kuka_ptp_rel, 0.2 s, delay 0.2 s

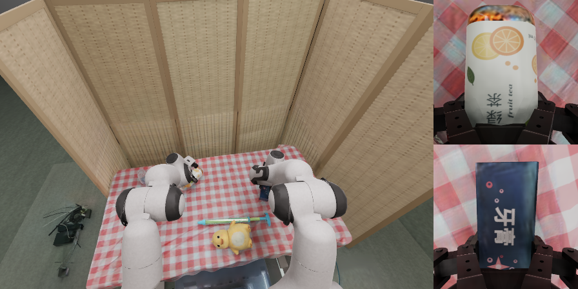R joints 1 29 -6 -119 7 148 -37, 586 -303 50, 1 1 -100, -32 -95 -2, 45. L joints -3 40 -4 -106 -25 158 15, 689 162 38, 23 -22 -95, -70 -72 0, 52. Camera -47 25 1131, 69 -3 -72, -5 -100 -1

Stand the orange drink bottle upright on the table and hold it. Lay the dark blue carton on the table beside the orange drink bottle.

R: PTP_REL {A1 2.92, A2 -0.12, A3 -0.07, A4 -0.13, A5 -0.19, A6 0.14, A7 7.15}
R: GRIP(4.9)
L: PTP_REL {A1 -0.71, A2 -1.48, A3 1.05, A4 1.28, A5 0.67, A6 -4.87, A7 -4.80}
L: GRIP(11.7)
